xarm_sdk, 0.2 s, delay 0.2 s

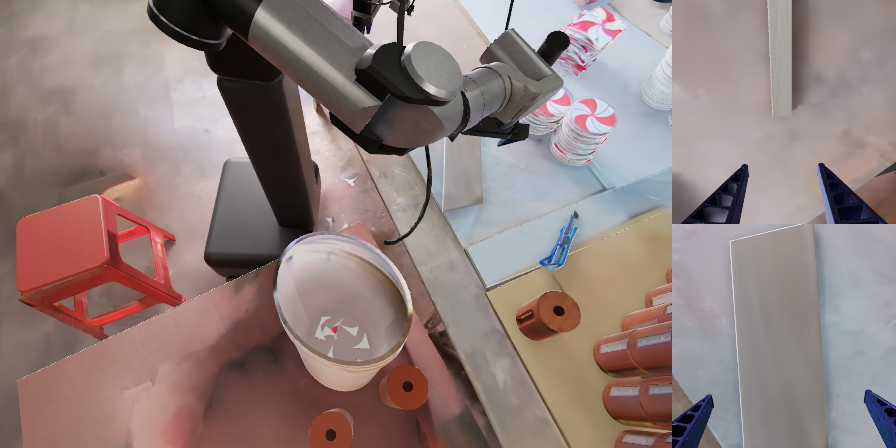R 437 -105 117, 3 34 -94, 99 -10 0, 102. L 172 265 92, 2 -1 -100, -36 -93 0, 49. Camera 186 -665 850, -7 42 -91, 100 6 -5
right.set_servo_cartesian([436.6, -104.8, 117.1, -179.8, -19.8, 84.1])
right.set_gripper_position(842)
left.set_servo_cartesian([171.6, 264.8, 91.8, 179.8, -1.4, -20.8])
left.set_gripper_position(403)

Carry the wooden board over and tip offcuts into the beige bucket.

finish()
